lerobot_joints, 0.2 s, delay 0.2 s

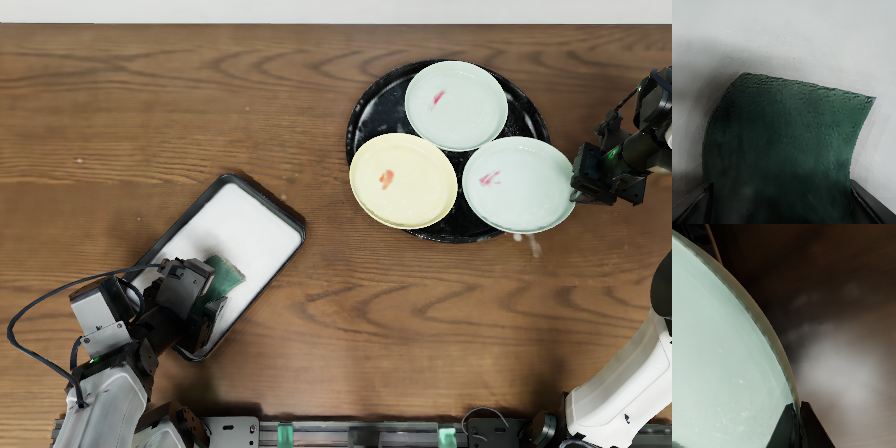R joints -19 120 90 -64 -7 3, 371 -346 56, -3 14 -99, -35 -93 -12, 3. L joints 26 63 9 -8 36 46, 214 245 27, 60 -36 -72, -49 -87 2, 56. Camera 64 36 789, 33 1 -94, 1 -100 -1
{"right_j1.pos": -18.6, "right_j2.pos": 120.1, "right_j3.pos": 90.3, "right_j4.pos": -63.6, "right_j5.pos": -7.2, "right_j6.pos": 3.2, "right_grip.pos": 4, "left_j1.pos": 25.7, "left_j2.pos": 62.7, "left_j3.pos": 9.0, "left_j4.pos": -8.3, "left_j5.pos": 35.9, "left_j6.pos": 46.3, "left_grip.pos": 61}

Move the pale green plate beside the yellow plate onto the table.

{"right_j1.pos": -18.6, "right_j2.pos": 120.1, "right_j3.pos": 90.3, "right_j4.pos": -63.6, "right_j5.pos": -7.2, "right_j6.pos": 3.2, "right_grip.pos": 0, "left_j1.pos": 24.2, "left_j2.pos": 60.7, "left_j3.pos": 12.3, "left_j4.pos": -13.0, "left_j5.pos": 34.7, "left_j6.pos": 45.0, "left_grip.pos": 48}
